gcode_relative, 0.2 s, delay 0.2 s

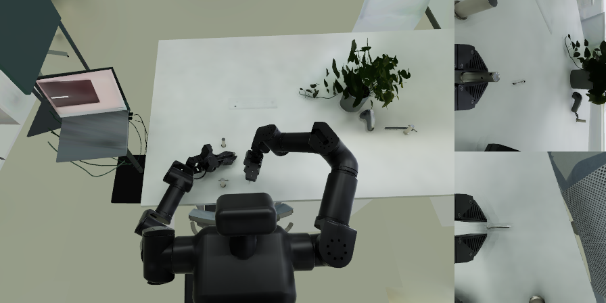R 446 -90 33, 1 0 -100, 30 95 1, 17. L 545 -5 28, 41 -81 -42, -89 -45 0, 13. Camera -134 39 1266, 50 -1 -87, -4 -100 -1

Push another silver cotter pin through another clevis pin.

T1 G91 G1 X-0.6 Y0.0 Z-6.8 A0.0 B0.0 C0.0 S17.3
T2 G91 G1 X0.0 Y0.0 Z0.0 A0.0 B0.0 C0.0 S0.0
